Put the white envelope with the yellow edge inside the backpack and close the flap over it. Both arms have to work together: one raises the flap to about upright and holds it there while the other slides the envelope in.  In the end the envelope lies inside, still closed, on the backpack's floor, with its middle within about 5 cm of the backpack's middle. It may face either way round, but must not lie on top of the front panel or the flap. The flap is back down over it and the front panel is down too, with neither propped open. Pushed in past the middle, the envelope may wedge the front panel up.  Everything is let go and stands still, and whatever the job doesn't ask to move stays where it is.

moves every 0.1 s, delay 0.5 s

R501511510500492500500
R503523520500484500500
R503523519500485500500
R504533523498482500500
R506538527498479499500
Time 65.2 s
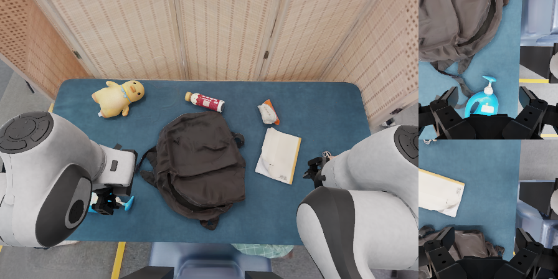C567 R562644275499600500495500400085e558558157 L441645281502600498495498400085e432558165

R505531522498483499500
R506533524498482498500
R506534528498479498500
R505526524499483498500
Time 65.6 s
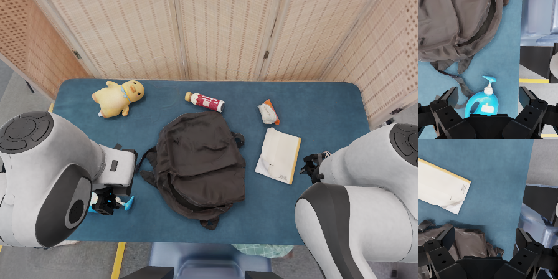C567 R563648280498600502508502400085e559556162 L441645281502600498495498400085e432558165

R506529527498481499500
R507533530498478498500
R506527525499483498500
R507531527498481498500
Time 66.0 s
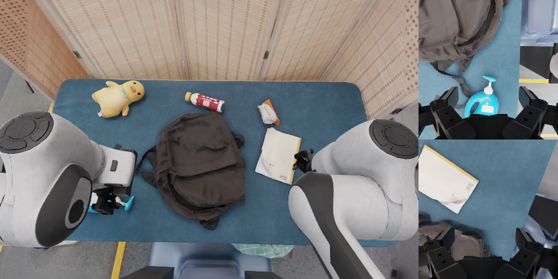C567 R564657286498600501527502404085e561553173 L441645281502600498495498400085e432558165

R507534529498479498500
R506527524499483499500
R506531527499481499500
R506534530499479499500
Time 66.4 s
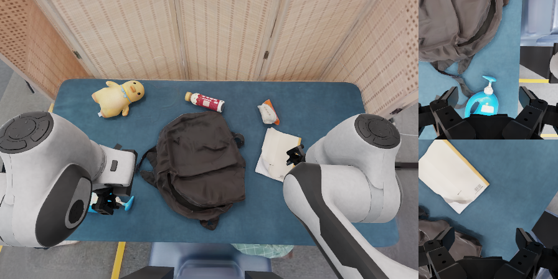C567 R565664293498600501544502410085e562551184 L441645281502600498495498400085e432558165

R504528525499483499500
R504532528499482499500
R504535530499479499500
R503528525499483500500
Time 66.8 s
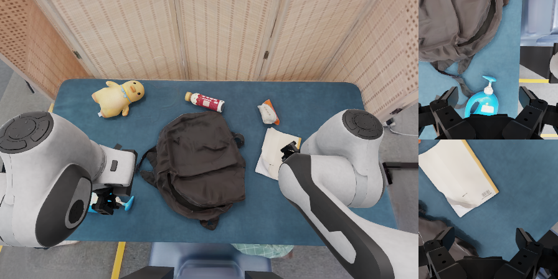C567 R566671298499600501558501419085e562550194 L441645281502600498495498400085e432558165

R503530526498484500500
R502529525499484501500
R502528525499484501500
R501523519499489501500
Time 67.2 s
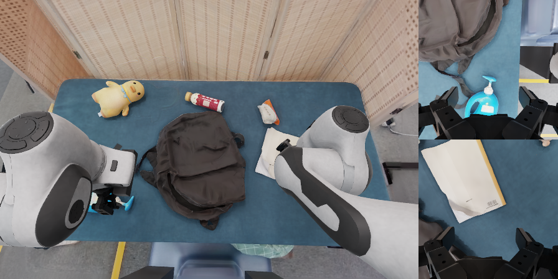C567 R568679305500600501573500432085e562551205 L441645281502600498495498400085e432558165

R502521517499491501500
R501518516500491501500
R501516515500492501500
R501515513500493501500
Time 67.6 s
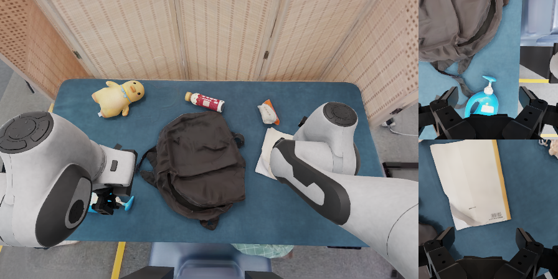C567 R569686311501600500584500446085e561554216 L441645281502600498495498400085e432558165

R501515512500494501500
R501514511500494501500
R500512509500495501500
R500512509500496501500
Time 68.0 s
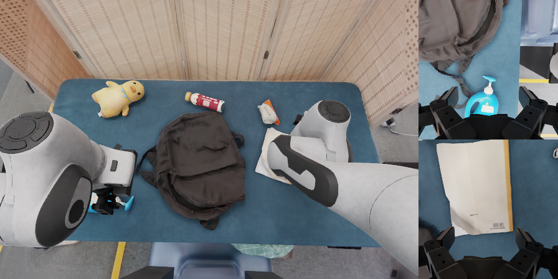C567 R570691315501600500589499455085e560556223 L441645281502600498495498400085e432558165

R500513509500496501500
R500511508500497502500
R500510507499498502500
R500508505
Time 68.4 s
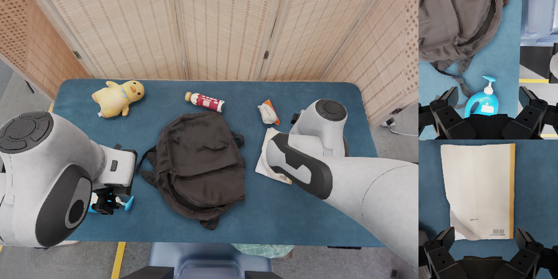C567 R570693318501600500592499461085e560558226 L441645281502600498495498400085e432558165

R499507504
R499506503
R498506503
R499505503
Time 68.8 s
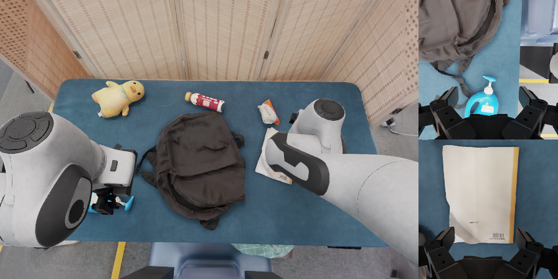C567 R570695319501600500593499464085e560559228 L441645281502600498495498400085e432558165

R500504502
R500503501
hold
hold
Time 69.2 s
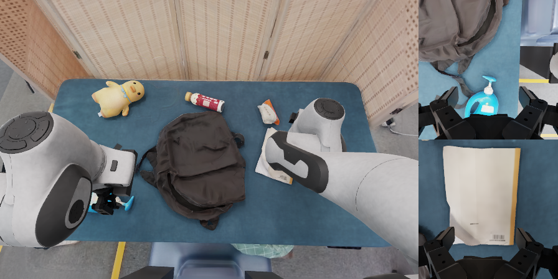C567 R570695320500600500594500465085e560559229 L441645281502600498495498400085e432558165

R500498499
R500498499
R500498499
R500498499
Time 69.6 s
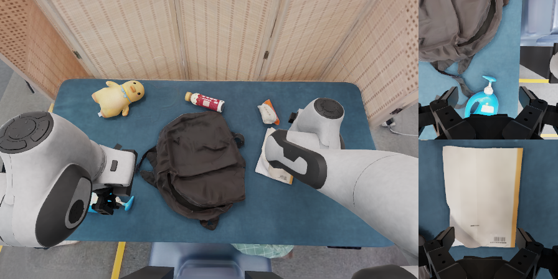C567 R570697320500600499594500465085e560560231 L441645281502600498495498400085e432558165

R500498499
R500498499
R500498498
R499512505 L502502500499496499485
R499525512 L505505501498492498485
R499534517500499500500 L506506501497489498485
R500545521 L508509502497487497500
R500553523 L510511502496486496500
R501552521 L510512503495487496500
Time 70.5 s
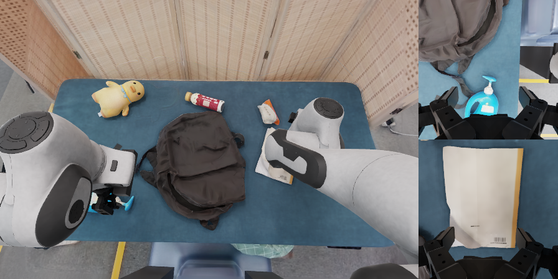C567 R570697321500600499594500465085e560561232 L441645281502600498495498400084e432558165

R501543517 L511514504495485496500
R501532512 L511516505494483495500
R501520509 L512516506494481495500
R500512507 L512517506494481495500
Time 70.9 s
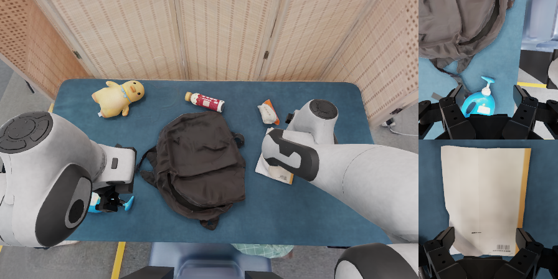C567 R570705324499600499594500465085e560565238 L443645281503600498506498400070e432558165

R500507506 L512516506494480495500
R500506506 L512516506494480495500
R500506505 L512516506494480495500
R500506505 L512516507494480495500
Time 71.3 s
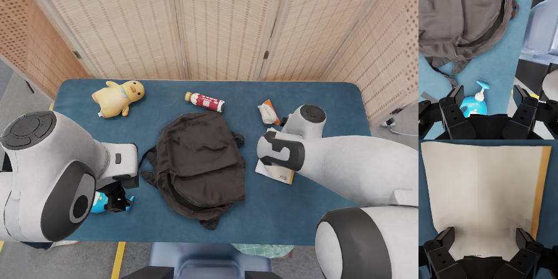C567 R570717326499600498594500465085e560571246 L445648281508600495520493402070e433557168

R502506500502502499500 L512516506494480495500
R504506495502504499500 L513516506494480495500
R506506489502507499500 L513517506494480495500
R508506483501509499500 L512517505494480496500
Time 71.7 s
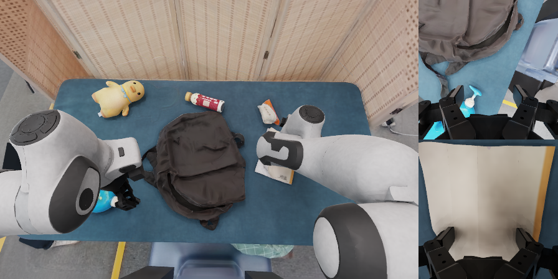C567 R570717326499600498594500465085e560572247 L448651282513599492537488408070e434555171

R510505477500511499500 L512518505494480496500
R512504471499513499500 L512518504494480495500
R514504467499513499500 L512518504494480495500
R514504464499514499500 L511518503494480495500
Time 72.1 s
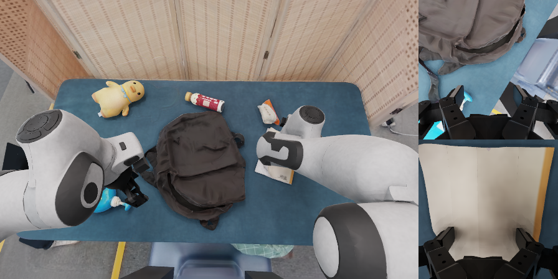C567 R570717327499600499593501464085e560572247 L452654283519598491553482417070e435554175

R514504462499514499500 L511518503494480495500
R514504460498514499500 L511518503494480495500
R514504459498514499500 L511518503494480495500
R514504459498515498500 L511518503494480496500
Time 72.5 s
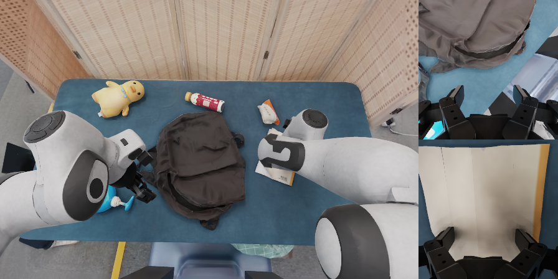C567 R572717324499600501590502456085e560571246 L455657284525596491567476430070e436553177

R515504459498515498500 L511518503494480496500
R515504458498516499500 L512518503494480496500
R515505458498516499500 L512518503494480495500
R516505457499516499500 L511518503494480495500
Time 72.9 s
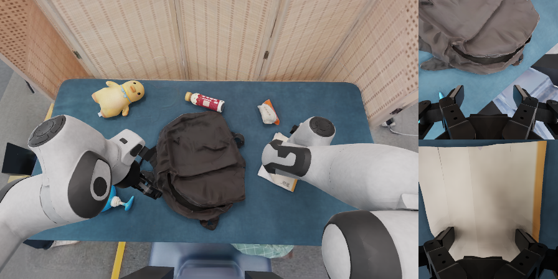C567 R575717319499600501585502447085e561569244 L458660284530595491577471443070e436553180

R516504457499516499500 L510518503494480495500
R517504455498516499500 L510518503494480496500
R517504455498516499500 L511518503494480496500
R518504455498516499500 L511518503494480496500
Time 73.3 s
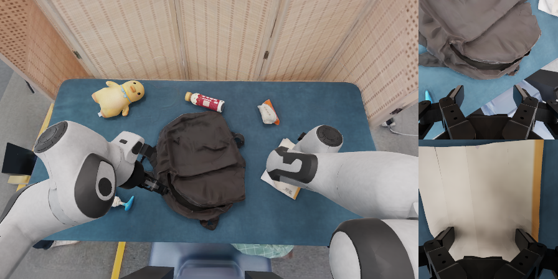C567 R579717311499600501576501435085e562566241 L462663285536593494585465462070e437552182

R518504455498516499500 L511518503494480495500
R518504455498516499500 L511519502494480495500
R519504455498517499500 L512519502494480496500
R519504456498517499500 L512519502493480496500
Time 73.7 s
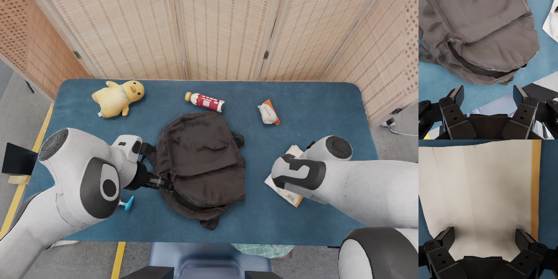C567 R583717304499600502567502426085e563565238 L464666286540591496589460478070e437552183

R519504456498517500500 L513518502493481496500
R519504456498516500500 L514518502494481496500
R520504456498516500500 L513518502494481496500
R520504456498516499500 L513519501494480496500
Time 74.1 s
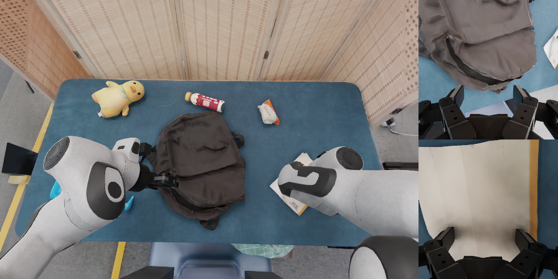C567 R589717295499600501555502416085e565563235 L467669287545589501589455499070e437552185

R519504456498517499500 L513519501494480496500
R519504457498517499500 L513519501494481496500
R519504457498516500500 L512519500493481496500
R519504457498516500500 L512519501493481496500
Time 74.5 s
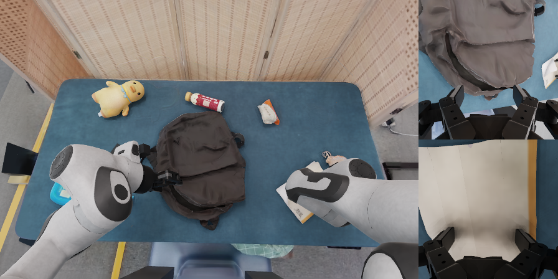C567 R595717287499600501542502409085e567561232 L470672288548588506586452518070e438551187

R520504458498516500500 L511519501493480496500
R520504458498515499500 L512519500494480496500
R519504459498515499500 L511520499493481497500
R519504459498515499500 L511521497493481497500
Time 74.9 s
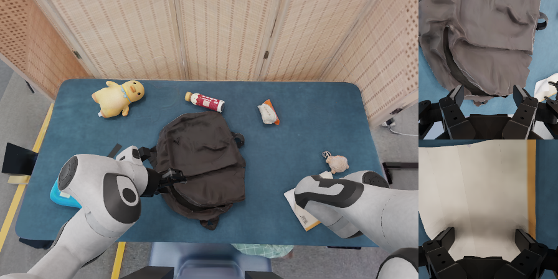C567 R601717280500600502531502405085e569560230 L473675289550586511579449534070e438551189

R518504460498514500500 L511522496493481497500
R518504461498514500500 L510523495493481497500
R518504462498513500500 L509524492493481497500
R518503463498513500500 L509525490493481497500
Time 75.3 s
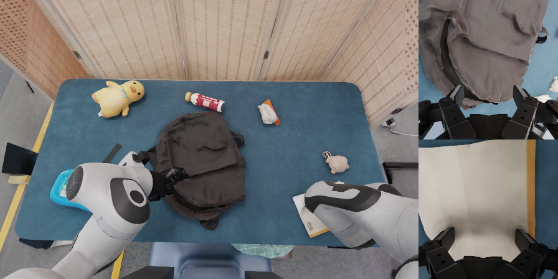C567 R608717271500600502515502401085e572559227 L477679290552584517567448552070e439551192

R517503463498512500500 L508526488493481497500
R516503464498511500500 L508526486493482497500
R510503471498508500500 L505522489495487499500
R509503473498507500500 L503521489496489499500
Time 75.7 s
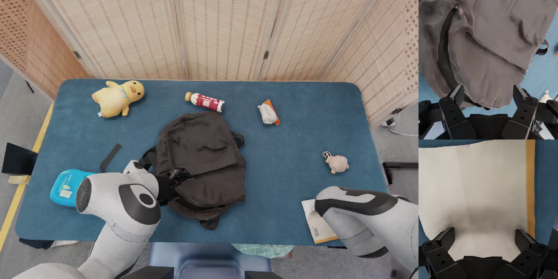C567 R613718264500600502504502400085e574559225 L479682289552583522556448564070e439551195

R507503475498506500500 L503520491496489499500
R507503476498506500500 L503519491496490499500
R504503478498505500500 L503516493496493500500
R503503479498504500500 L503515494497494500500
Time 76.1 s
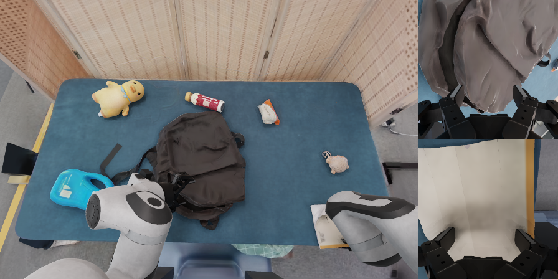C567 R619718258500600502492502400085e577559224 L482687287551582528540449577070e441551199

R503503480498504500500 L504515495497493500500
R503503481498504500500 L504515495497493500500
R503503480498504500500 L505516495497493500500
R503503480498505500500 L505516495497493500500
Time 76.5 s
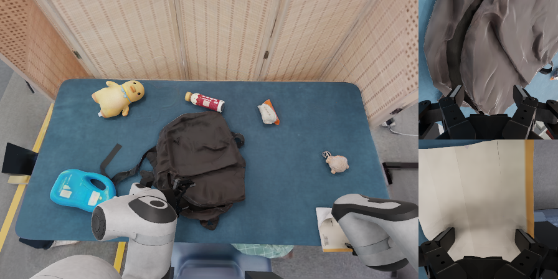C567 R622718254500600501486501401085e578559223 L483690284549581531530451582070e442551201

R502503482498504500500 L504514497497495501500
R500503484498503500500 L504511498497497501500
R498503486 L503509500
R497503487 L503508500
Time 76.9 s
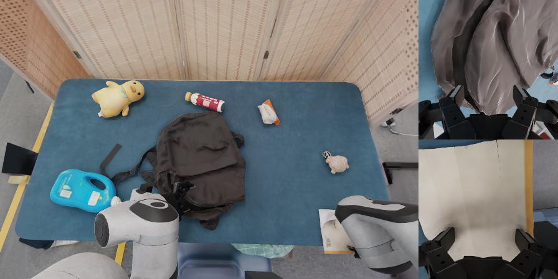C567 R624718252500600501483501401085e579559223 L483692282549581533523452584070e443551203

R497503488 L502508500
R497503488 L502508500
R496503488 L502507499
R496503489 L502506500
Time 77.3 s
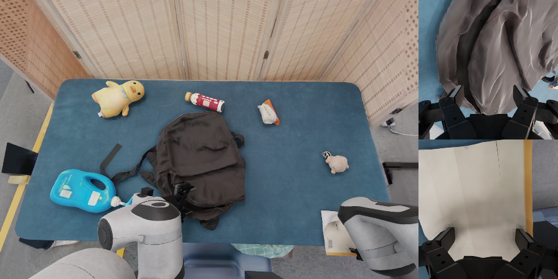C567 R625717251500600501481501402085e579559222 L484694281548581534519453586070e443551205

R496503489 L501503500
R496503489
R496503489
R496503489 L499498500
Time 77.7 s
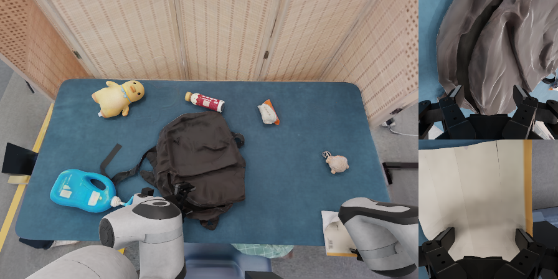C567 R626717250500600501481501402085e579559222 L484695281547582534518454587070e444551207

R496503490 L499498500
R496503490 L499498500
R496503490 L499498500
R496503490 L499498500
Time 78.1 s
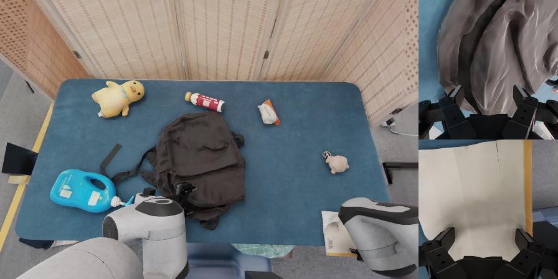C567 R626717250500600501481501402085e579559222 L484697281546582533519455587070e444552209

R496503490 L499498500
R496503490 L499498500
R496503486 L499498500
R496503483 L499498500
R495503481 L499498500
R495503478 L499498500
R495503477 L499498500
R494503477 L499498500
R494503480 L499498500
R493503484 L499498500
R493503487 L499498500
R493502490
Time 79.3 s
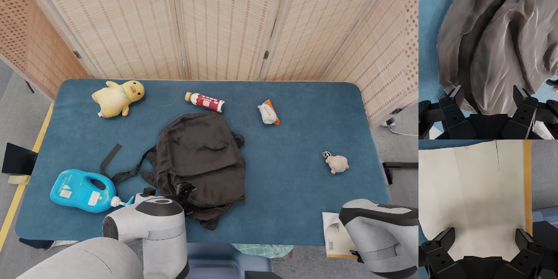C567 R626718248501600501479501402085e579558222 L484697281546582533519455587070e444552209

R493502490
R493502490
R493502490
R493502490
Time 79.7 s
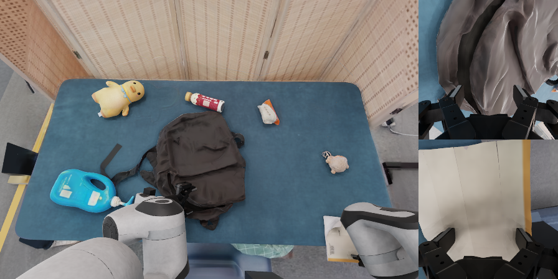C567 R626718246500600500479500402085e580558221 L484696281546582533519455587070e444552209

R493502490
R493502490
R493502490
R493502490
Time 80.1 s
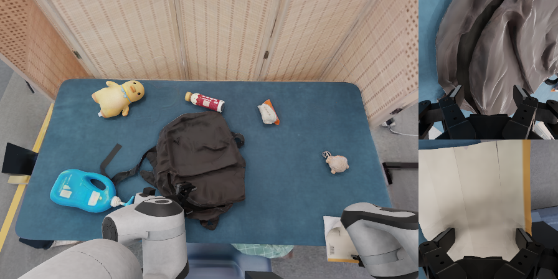C567 R626718245500600500479500402085e580558221 L484696281546582533519454587070e444551208

R493502490
R493502490
R493495491500493501500 L506510504
R493488491501488500500 L512519509500501500500
R499484487509487499500 L515525511
R503481484517489499500 L517532514
R503484477525493499500 L516533513497502500500
R504486471530495497500 L513532511498502499500
R503488473535497496500e503491463 L510527510499501497500
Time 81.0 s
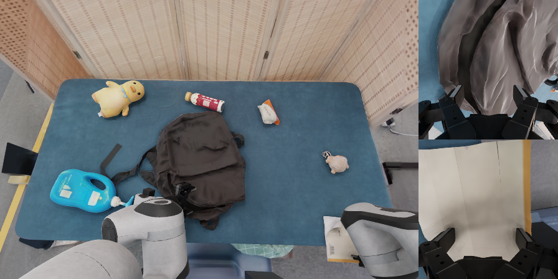C567 R627717245501600500483500401085e580558220 L484696281546581535518453586070e444552209

R501490479539498496500e506492462 L507522508500501497500
R503491489543499494500e510495464 L504517507502501495500
R506492496546500492500e515498467 L503513505503501495500
R510492502546501491500e522502472 L502511503504502494500
